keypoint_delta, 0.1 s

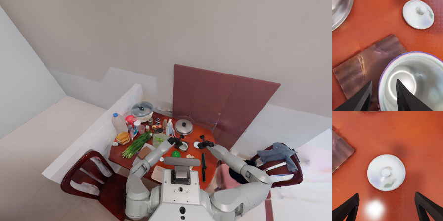R 383 1284 698, -19 82 54, 95 1 33, 73. L 166 1311 726, 58 76 28, 52 -8 -85, 32. Camera 1383, 0 72 69, 100 1 0

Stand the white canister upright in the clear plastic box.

R505489496493499498508499503 L502504501483502529517496474
